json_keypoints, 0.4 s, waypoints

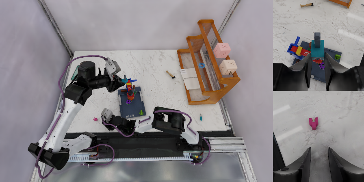R 147 239 30, 43 85 -32, 89 -45 -1, 29. L 250 104 326, 44 -83 -34, -89 -45 -3, 20. Camera -167 28 953, 50 0 -87, -1 -100 -1
{"right": {"points": [95.7, 137.0, 68.1, 125.1, 249.7, 30.2, 169.0, 227.3, 29.6]}, "left": {"points": [197.9, 203.4, 366.8, 232.5, 94.4, 325.0, 268.2, 112.7, 326.3]}}

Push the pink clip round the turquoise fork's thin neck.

{"right": {"points": [101.5, 151.3, 64.0, 123.7, 267.8, 33.0, 169.9, 248.1, 32.9]}, "left": {"points": [197.8, 203.3, 366.9, 241.1, 98.8, 325.5, 258.9, 107.9, 326.1]}}
